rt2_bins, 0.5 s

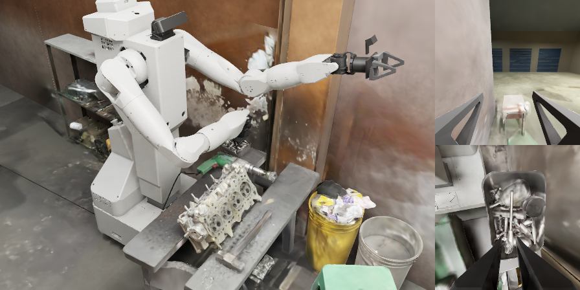R 306 288 70, -27 21 -94, 18 97 16, 26. L 995 178 716, 98 -5 21, -5 -100 0, 89. Camera 1230 -1278 1305, -46 68 -56, 83 56 0

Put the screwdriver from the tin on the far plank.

0 121 132 109 128 128 128 186 128 128 128 128 128 128 3
